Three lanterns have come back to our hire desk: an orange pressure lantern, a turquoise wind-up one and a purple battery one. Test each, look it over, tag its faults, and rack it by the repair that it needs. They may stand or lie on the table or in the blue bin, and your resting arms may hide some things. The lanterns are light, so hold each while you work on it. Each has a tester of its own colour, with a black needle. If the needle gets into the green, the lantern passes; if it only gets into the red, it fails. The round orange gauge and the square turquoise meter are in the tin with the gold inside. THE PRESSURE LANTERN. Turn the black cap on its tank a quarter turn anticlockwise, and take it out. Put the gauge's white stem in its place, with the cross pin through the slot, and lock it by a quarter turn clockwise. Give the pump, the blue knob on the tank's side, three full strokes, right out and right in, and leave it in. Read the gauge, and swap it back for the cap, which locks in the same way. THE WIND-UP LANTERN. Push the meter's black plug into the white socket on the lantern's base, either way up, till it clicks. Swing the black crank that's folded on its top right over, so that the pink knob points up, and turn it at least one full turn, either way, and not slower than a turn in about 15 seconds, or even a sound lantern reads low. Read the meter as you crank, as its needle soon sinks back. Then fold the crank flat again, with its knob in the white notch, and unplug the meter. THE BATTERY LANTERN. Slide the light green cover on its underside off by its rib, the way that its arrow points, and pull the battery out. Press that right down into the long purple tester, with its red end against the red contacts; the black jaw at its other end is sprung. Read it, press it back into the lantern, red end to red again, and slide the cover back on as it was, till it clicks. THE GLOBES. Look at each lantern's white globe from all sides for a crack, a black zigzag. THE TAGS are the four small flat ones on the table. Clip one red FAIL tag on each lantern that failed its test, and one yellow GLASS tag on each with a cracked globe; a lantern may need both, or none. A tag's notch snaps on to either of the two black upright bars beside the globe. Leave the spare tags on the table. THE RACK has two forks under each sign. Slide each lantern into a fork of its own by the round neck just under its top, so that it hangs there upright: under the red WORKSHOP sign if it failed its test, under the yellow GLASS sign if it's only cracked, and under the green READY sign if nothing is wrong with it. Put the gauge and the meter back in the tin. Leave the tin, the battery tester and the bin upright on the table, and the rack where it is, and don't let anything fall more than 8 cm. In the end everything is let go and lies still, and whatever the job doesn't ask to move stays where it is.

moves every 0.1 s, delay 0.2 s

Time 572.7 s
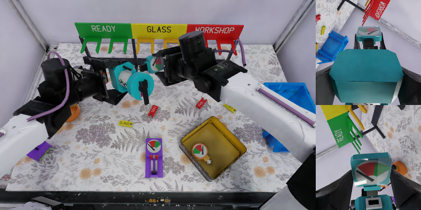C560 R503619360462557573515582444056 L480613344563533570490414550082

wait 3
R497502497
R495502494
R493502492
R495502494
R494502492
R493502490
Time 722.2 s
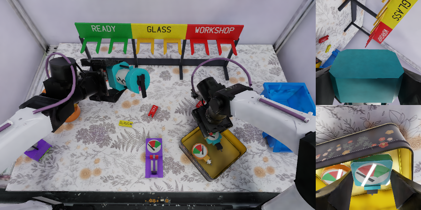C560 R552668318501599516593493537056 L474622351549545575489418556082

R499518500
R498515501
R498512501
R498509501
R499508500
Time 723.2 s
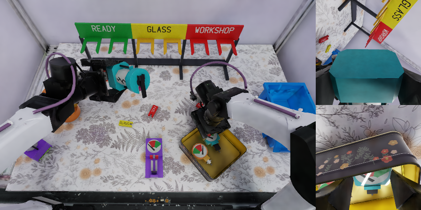C560 R552673319501599516593493537056 L474622351549545575489418556082

hold
hold
R499501501500500501514
R499501501500500501512
R499501501500500501511
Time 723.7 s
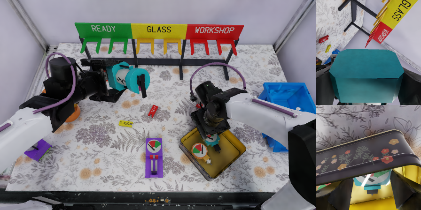C560 R552674318502599515593493537056 L474622351549545575489418556082

hold
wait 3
R500486499
R500472499
R503452501
R504433506501499501500
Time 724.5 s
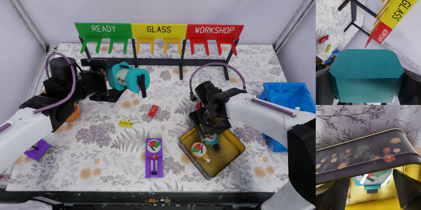C560 R552674319501599515593493537067 L474622351549545575489418556082

R514437517502496503500
R524450522501493503500
R530468521499490503500
R532481522498487503492
R528489525498484503492
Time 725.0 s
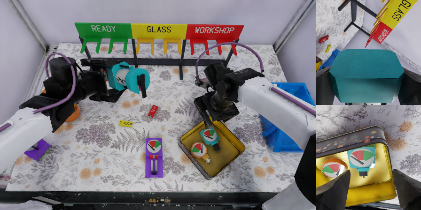C560 R556658326498598518592495538067 L474622351549545575489418556082

R526493528499483504494
R526493531501482504491
R524491530503482505491
R521490528503483505494
R515490522503485504500
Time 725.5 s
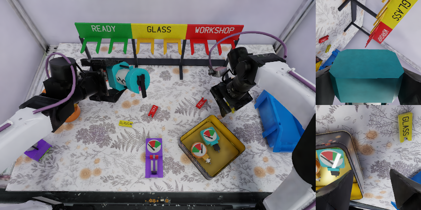C560 R569657337493598516587499549055 L474622351549545575489418556082

R509495518502487503500
R505499513502489503500
R503501512502491503500
R502500511502492503500
R502498513503494502500
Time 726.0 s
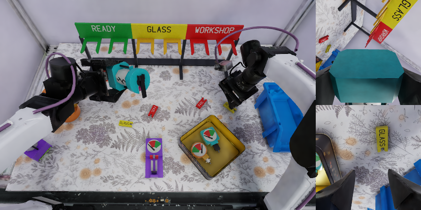C560 R575658344487598516579501561052 L474622351549545575489418556082

R501496515504495502500
R501495515505495502500
R501495515505495503500
R501495514504496503500
R500494512504497502500
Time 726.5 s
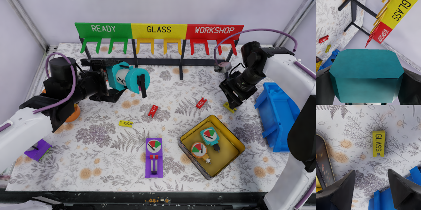C560 R577660346485598516576501565052 L474622351549545575489418556082

R498493510503498502500
R497491507503498502500
R497491506503499502500
R497491506503499502500
R497491506503499502500
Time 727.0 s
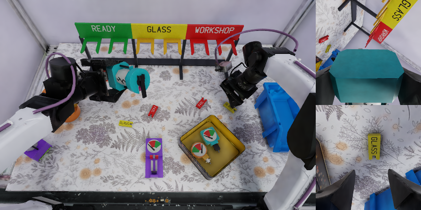C560 R578661348484597516575501567052 L474622351549545575489418556082

R498491506
R498493504
R499496501
R500499498
R500499498
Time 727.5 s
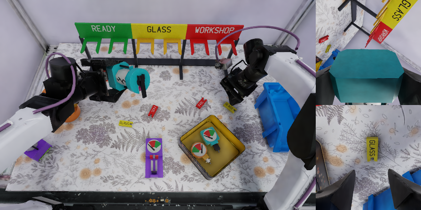C560 R577660350482597519574500567052 L474622351549545575489418556082

R501499498
R501499498
R500499498
R500499498
R500499498
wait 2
R499506503
R497514506500501500500
R496521508
R495528509
R495534508
R495537505
R495533504
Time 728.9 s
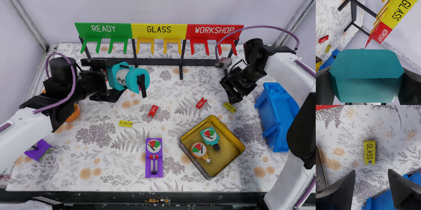C560 R577661352482596521574499567052 L474622351549545575489418556082

R495525503
R494522503
R494522502
R493524501
R493527500497501500500
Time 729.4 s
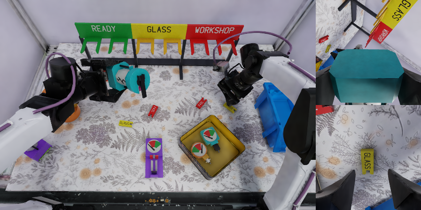C560 R577667353482596521574499567052 L474622351549545575489418556082

R493526500497501499500
R493524499497501499500
R494520498497501499500
R495517498497502499500
R496516497497502499500
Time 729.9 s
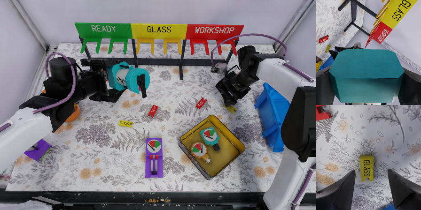C560 R576670354482596521574499567052 L474622351549545575489418556082

R497516497497502499500
R497516497497501499500
R497515497
R499510498
R500503500
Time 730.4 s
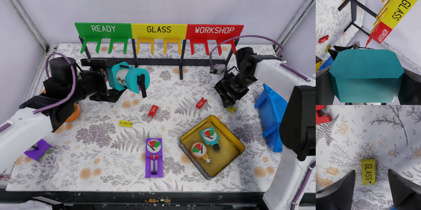C560 R575673354482596520574500567052 L474622351549545575489418556082

R502499501
R501498501
R501498501
R501498500
R501498500
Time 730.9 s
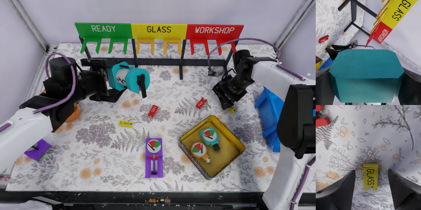C560 R575675354483597518575501567052 L474622351549545575489418556082

R500498500
R500498500
R500498500
R500498500
R500498500
hold
R500498500
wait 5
R500498500501500500460
R500498500501500500460
R500498500501500500460
R500498500501500500479
R500499500500500500479
R500499500501500500479
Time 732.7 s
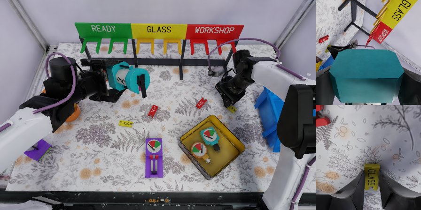C560 R575675354483597518575501567021 L474622351549545575489418556082

R500482500
R499467500
R484449501505501501490
R469436504510501502490
R452432504514502504490
R442433504516502506490
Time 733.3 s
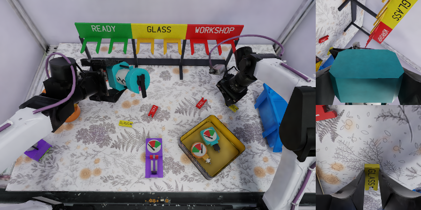C560 R574668353483597519575500566021 L474622351549545575489418556082

R441438505516504508490
R443442506516506509490
R445442509516507511490
R443440512517507513490
R442436514517507515490
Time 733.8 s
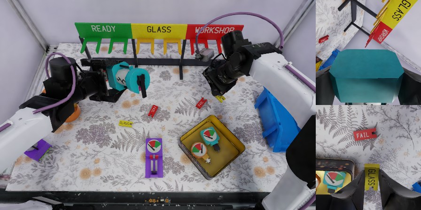C560 R553646351476591535574493567021 L474622351549545575489418556082

R441434514518507517490
R440434513517507519490
R440434512516506520490
R439432512516506522490
R439431513515506523490
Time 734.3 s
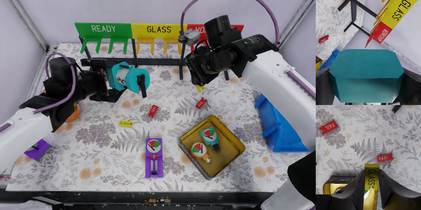C560 R531627351464579549577495564021 L474622351549545575489418556082

R438432512514506524490
R437431512513506526490
R434436513512505527490
R432443514510505528490
R436458516507504526490
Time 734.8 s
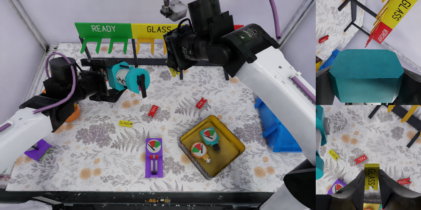C560 R509604351449560561579505561021 L474622351549545575489418556082

R443470516505504524490
R453477516504504521490
R462479516505504518490
R468485513506503516490
R473491510506503514490
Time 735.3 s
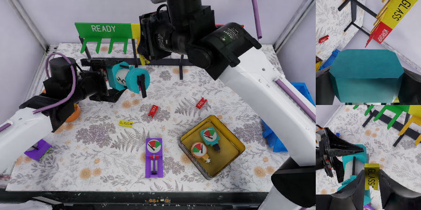C560 R490592351437543565577521560021 L474622351549545575489418556082

R477498507505502512490
R482500504504502510490
R485490503505502510490
R487488500505501509490
R486485499506501510490
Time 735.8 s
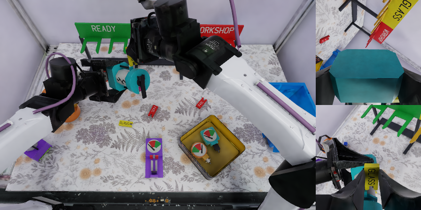C560 R483596352435537567576527559021 L474622351549545575489418557082

R485485497506500510490
R485483497506500510490
R486481498505499509490
R487479498505499509490
R487478497505498508490
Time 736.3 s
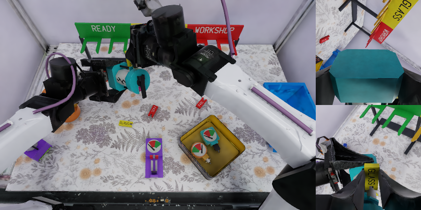C560 R482599352436535569577529557021 L474622351549545575489418557082

R487479497505498508490
R488479497505498508490
R488480497504498508490
R489482496504498507490 L500502499
R490484496503498506490 L500504499
